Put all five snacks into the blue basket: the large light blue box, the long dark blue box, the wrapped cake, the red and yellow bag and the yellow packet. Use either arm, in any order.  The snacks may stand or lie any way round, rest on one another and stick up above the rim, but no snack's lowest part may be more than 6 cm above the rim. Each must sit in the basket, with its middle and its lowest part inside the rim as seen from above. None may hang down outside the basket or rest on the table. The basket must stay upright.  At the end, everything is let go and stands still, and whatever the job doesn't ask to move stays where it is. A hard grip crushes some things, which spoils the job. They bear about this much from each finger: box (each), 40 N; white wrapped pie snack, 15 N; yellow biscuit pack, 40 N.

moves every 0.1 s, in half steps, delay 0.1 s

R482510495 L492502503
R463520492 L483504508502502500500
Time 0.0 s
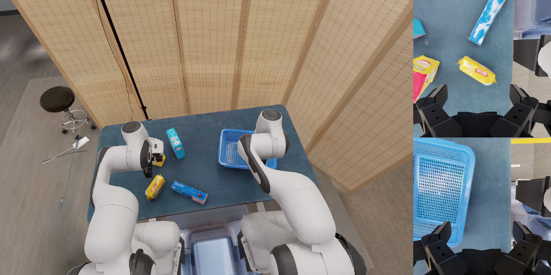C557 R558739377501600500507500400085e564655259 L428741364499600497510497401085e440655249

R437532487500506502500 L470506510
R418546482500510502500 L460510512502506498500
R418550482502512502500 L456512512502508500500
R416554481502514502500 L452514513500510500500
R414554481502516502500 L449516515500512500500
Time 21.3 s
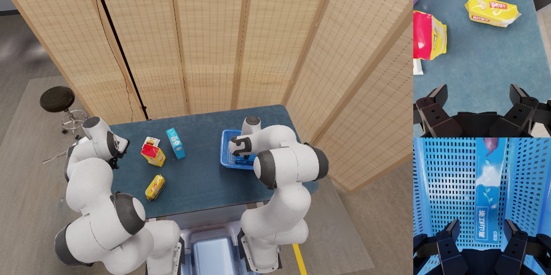C557 R551789413501600502496502400064e561652325 L383751381500600500476500403085e431647279

R410448505495448503519
R414462507493448503510
R414470509492448503500
R413472511492448503500
R409476515493446503500
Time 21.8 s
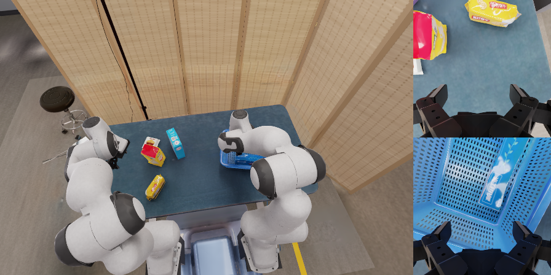C557 R535779415502600503528502404085e557650320 L383751381500600500476500403085e431647279

R409482517493446503500
R406488518492446503500
R408490519492446503500
R408492521492444501500
R410492523492444501500
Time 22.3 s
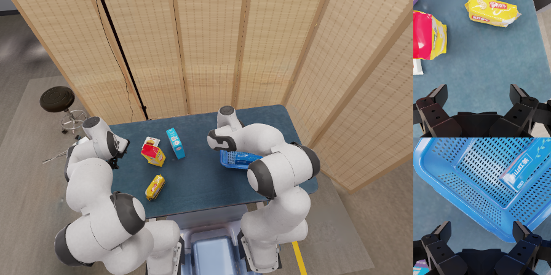C557 R518775418500600503558502419085e555651322 L383751381500600500476500403085e431647279

R409492525492444499500
R409492525492444499500
R409494525492444499500
R409494525494444499500
R409494525494444499500
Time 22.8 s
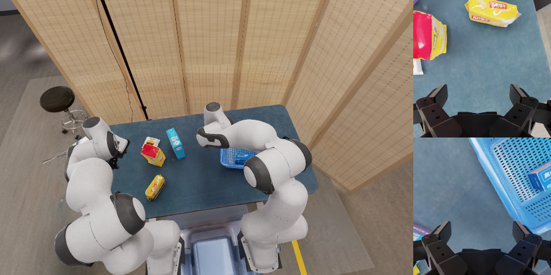C557 R502772421500600502582502443085e552653327 L383751381500600500476500403085e431647279

R409492525494444499500
R407492525492444497500
R407492527492444497500
R407492527492444499500
R407492529494444499500
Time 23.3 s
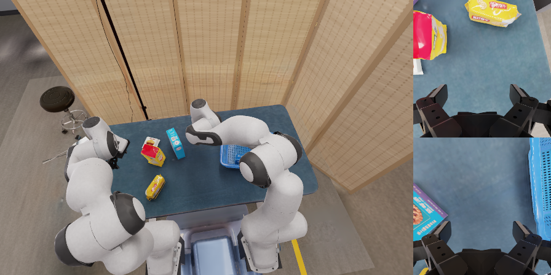C557 R485770424500600502597501474085e549657334 L383751381500600500476500403085e431647279

R407492529494444499500
R407492529494444499500
R405492526492444499500
R405492526492444499500
R403490528494444499500
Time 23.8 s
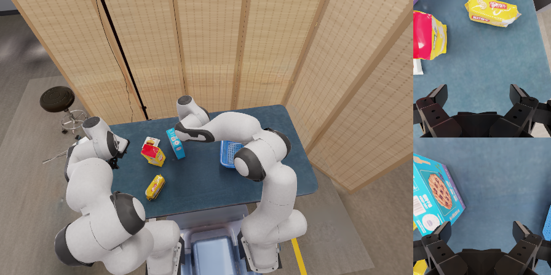C557 R467767427500600502599500512085e544664343 L383751381500600500476500403085e431647279

R405490530494446499500
R430494524494460499500
R436498523494470499500
R444502522494476499500
R446502520494480497500
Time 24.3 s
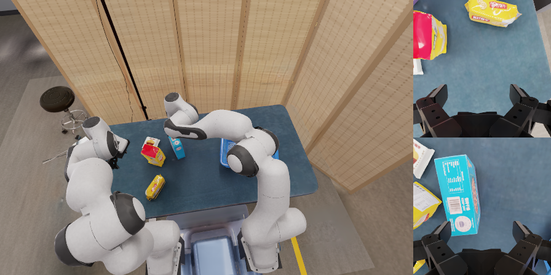C557 R454766430500600502594500535085e538670348 L383751381500600501476500403085e431647279

R449502517494482497500
R455502516494486499500
R466508513494490499500
R476512513494494499500
R482514512494494499500
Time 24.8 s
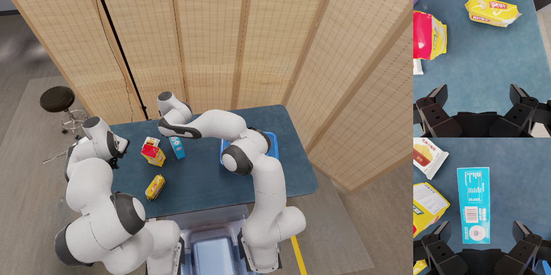C557 R446766432500600502591500542085e534676352 L383751381500600501476500403085e431647279

R484516510494496499500
R485516508496496497500
R487514506496496497500
R491508505
R495504505
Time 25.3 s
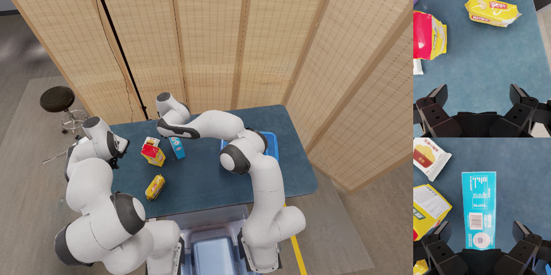C557 R444769433499600501590500543085e532679354 L383751381500600501476500403085e431647279

R499500506
R499498506
R499498506
R499500506
R497502504
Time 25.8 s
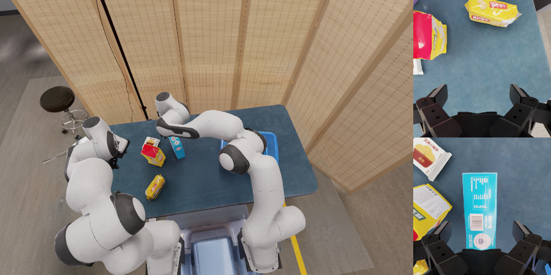C557 R444769433500600500590500544085e532680354 L383751381500600501476500403085e431647279

hold
hold
hold
hold
R502496498
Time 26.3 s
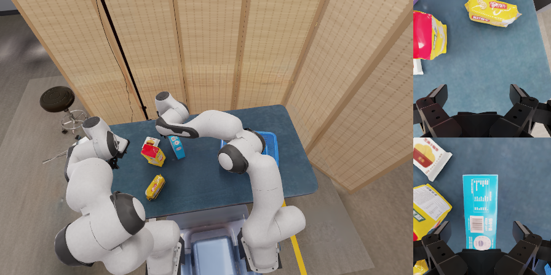C557 R443769434500600500590500544085e531681355 L383751381500600500476500403085e431647279

R502496498
R502498498
R502498498
R502498498
hold
R502498498
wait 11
R500526500
R496544501
R495548505
R491554509
R486554514501504504500
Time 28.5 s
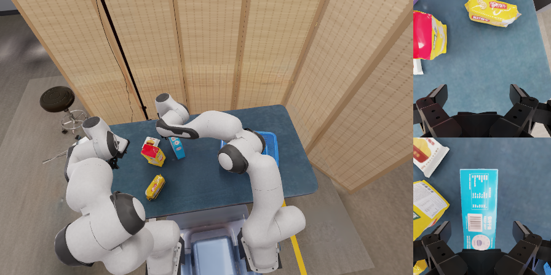C557 R444773432502600498589499545085e531681355 L383751381500600500476500403085e431647279

R482552515503504505500
R480548515503504505500
R480542513503504505500
R480534513505504505500
R480530513505504505500
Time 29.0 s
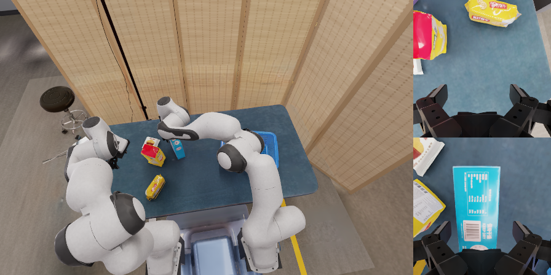C557 R445779432503600497589499545085e530684357 L383751381500600500476500403085e431647279

R480530513505504505500
R480532513505506505500
R480532513503506505500
R482528513503506505500
R482522513503504505500
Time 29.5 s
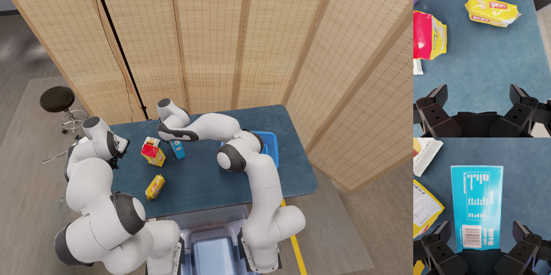C557 R445782432503600497589499545085e530685357 L383751381500600500476500403085e431647279

R480518515505504507500
R480514515505504507500
R480514513505504505500
R482514512503504505500
R484514510503504505500
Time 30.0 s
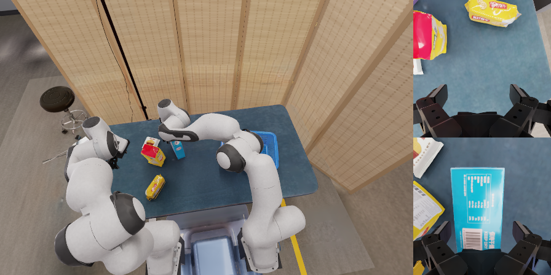C557 R444783433502600498590499544085e530686358 L383751381500600500476500403085e431647279

R489510508
R493506507
R497500506
R497496504
R497494504
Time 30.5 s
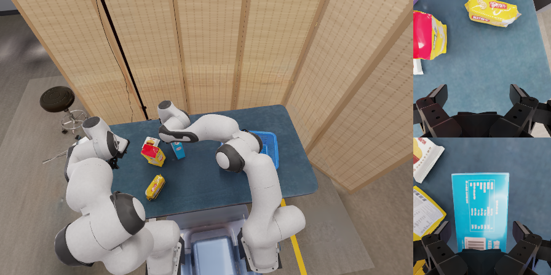C557 R443785434500600499590500543085e529687358 L383751381500600500476500403085e431647279

R498496502
hold
hold
R502502498
hold
hold
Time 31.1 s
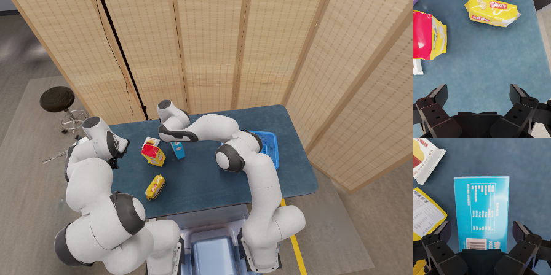C557 R442785434500600500590500543085e529687358 L383751381500600500476500403085e431647279

hold
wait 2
R502498498498500498460
R502500498498500498460
R502500498500500498460
R500500498500500500460
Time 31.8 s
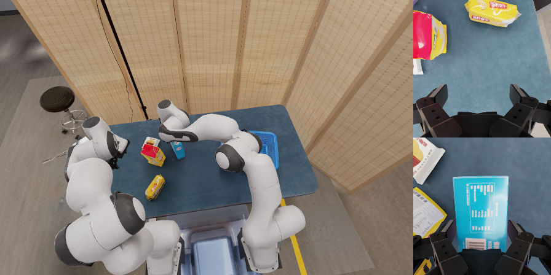C557 R442785434500600500590500543067e529687358 L383751381500600500476500403085e431647279

R502500498500500500460
R502500498500500500460
R500502498500500500460
R502502498500500500460
R502502498500500500460
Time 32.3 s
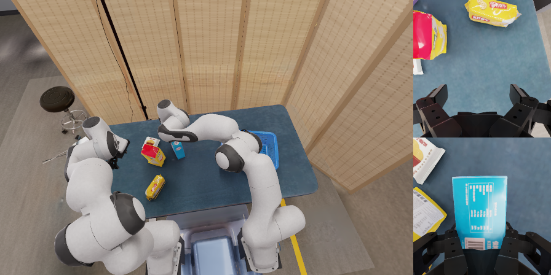C557 R442785434500600500590500543045e529687358 L383751381500600500476500403085e431647279

R502502498500500500460
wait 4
R502488498
R504474499
R512444498
R522414499
R551380497500494500490
R576358495498486502490
R605360489498476502490
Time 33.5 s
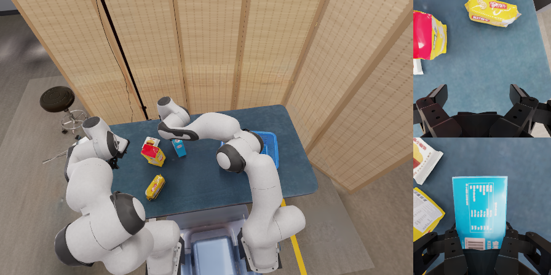C557 R446775436502600501590498544045e532682356 L383751381500600500476500403085e431647279

R628372483496468501490
R631402475496468501490
R622426470496470501490
R610442466496470501490
R574460466498478502490
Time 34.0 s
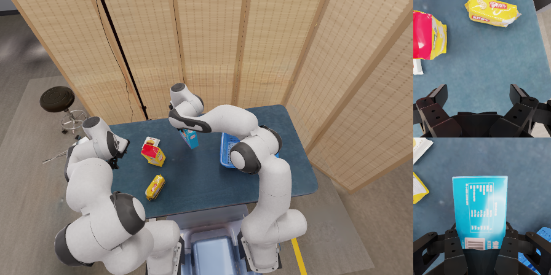C557 R466759438502600500582498557045e543670350 L383751381500600500476500403085e431647279

R569464470497478504490
R571464472499476504490
R582462476499474506490
R565464481501480506490
R571466484501480506490
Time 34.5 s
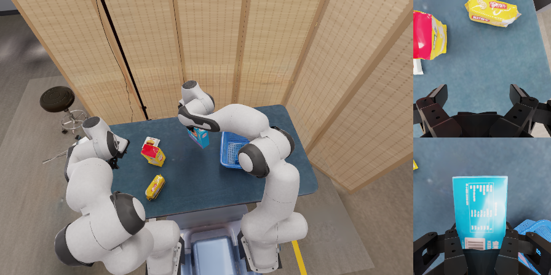C557 R481755436503600498574499567045e549663344 L383751381500600500476500403085e431647279

R573468485503478507490
R581468484503476507490
R563472483503482507490
R567472484503480507490
R571472484503478507490
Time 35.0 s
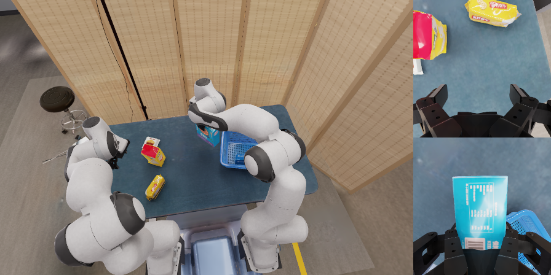C557 R495752436503600498566500575045e554658338 L383751381500600500476500403085e431647279

R581472486503476507490
R563476487503482507490
R567476488505480505490
R570478488505478505490
R581478488505476505490
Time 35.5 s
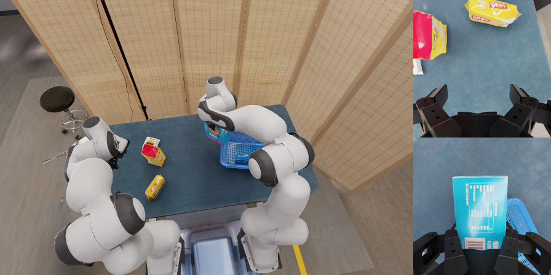C557 R509750435503600497557501582045e557655332 L383751381500600500476500403085e431647279

R564480489505482505490
R570478490505482505490
R574478491505478507490
R584478490503476507490
R566480492505482505490
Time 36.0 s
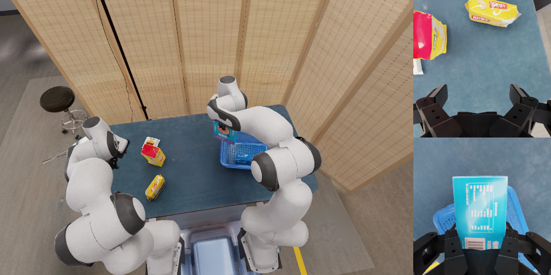C557 R523749435503600497547501588045e559652327 L383751381500600500476500403085e431647279

R570478492505482505490
R570478490505478505490
R580478492505476505490
R564480491505482505490
R568480492505482505490
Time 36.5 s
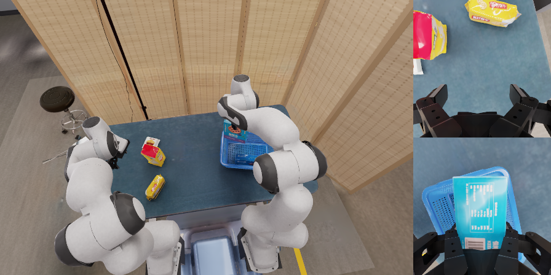C557 R538747434503600497536502593045e560651323 L383751381500600500476500403085e431647279

R570480492505478505490
R580478492505476505490
R564480493505482505490
R568482494505482505490
R570484492505480505490
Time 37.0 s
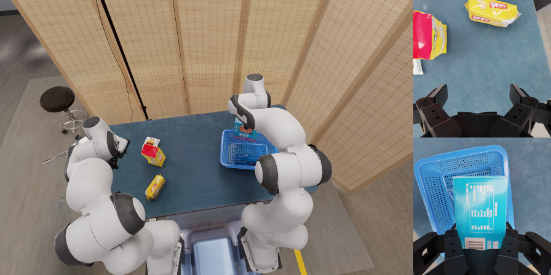C557 R552746434503600497525502597045e562650321 L383751381500600500476500403085e431647279

R578486493505478507490
R562486493505484507490
R555494494505488505490
R545502495505490505490
R537506495505490505490
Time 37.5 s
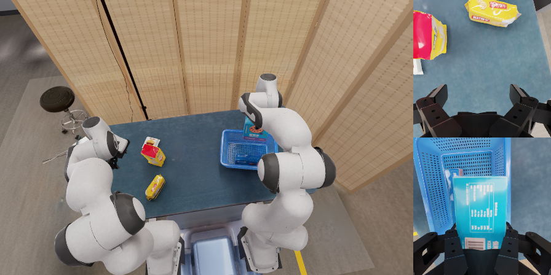C557 R566746434502600497516503599045e564650320 L383751381500600500476500403085e431647279

R535508499507492505490
R530506500507494505490
R520508503507496505490
R512510504505496505490
R505510505505496505490
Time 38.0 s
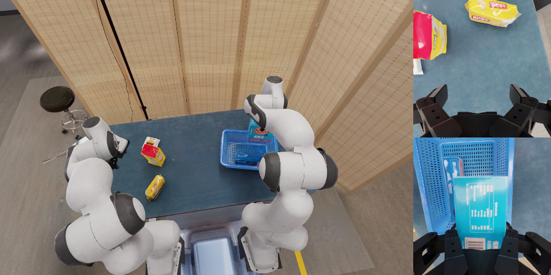C557 R572749433502600497514503599044e565650320 L383751381500600500476500403085e431647279

R503512507505496505490
R503514507508496503490
R505512507508498503490
R505506507506498503490
R505500507506498503490
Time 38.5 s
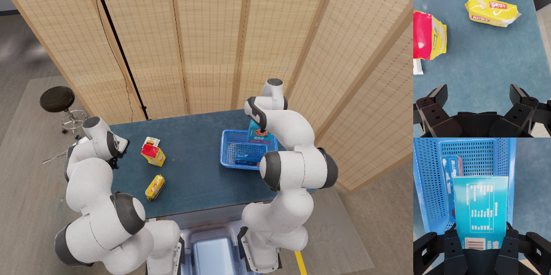C557 R573752432502600497513503599045e566650321 L383751381500600500476500403085e431647279

R503496508506498503490
R503494508506498503490
R503494508506496503490
R503494508506496503490
R501494506506498503490
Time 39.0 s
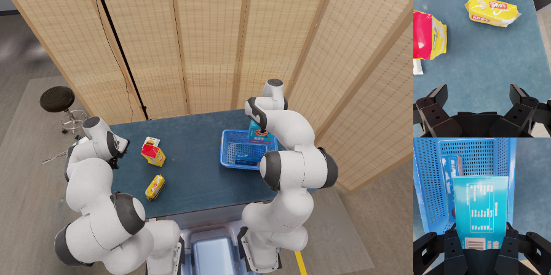C557 R573753433502600497513502599045e566650321 L383751381500600500476500403085e431647279

R500496502
R496496499
R496498497
R497498495
R497498495
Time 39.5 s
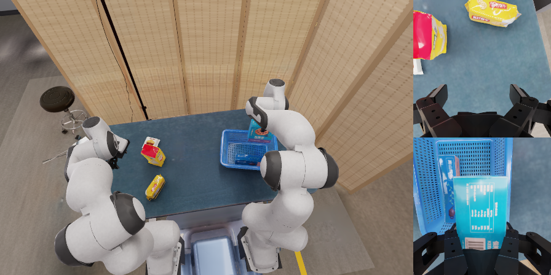C557 R574753434500600499512501599045e566650321 L383751381500600500476500403085e431647279

R497496495
R499496496
R498496498
hold
hold
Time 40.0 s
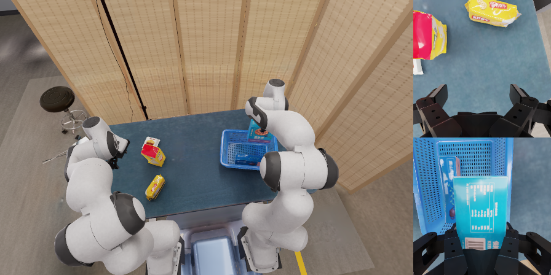C557 R573752433500600500512500599045e566650320 L383751381500600500476500403085e431647279

hold
hold
R504532501
R508560501
R508562501
R510580503498498500490
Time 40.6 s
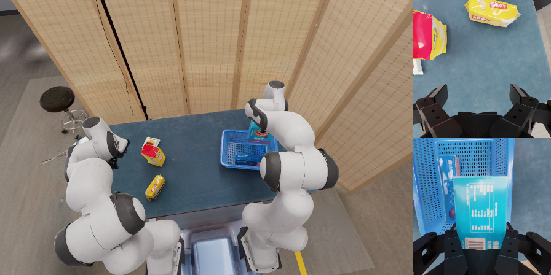C557 R574755433500600500512500599045e566650321 L383751381500600500476500403085e431647279

R511590508
R511594510
R513580510
R513572510499496496490
R512560512
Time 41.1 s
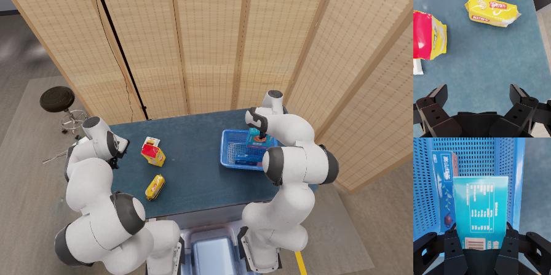C557 R574769432498600500512500599045e569652326 L383751381500600500476500403085e431647279

R510552512
R508548511
R509542509
R507538509
R507534509
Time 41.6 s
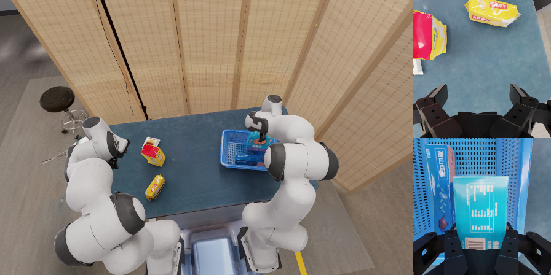C557 R575776432498600500510500599045e571654330 L383751381500600500476500403085e431647279

R507532509
R507532509
R505532509
R505526509
R505522509
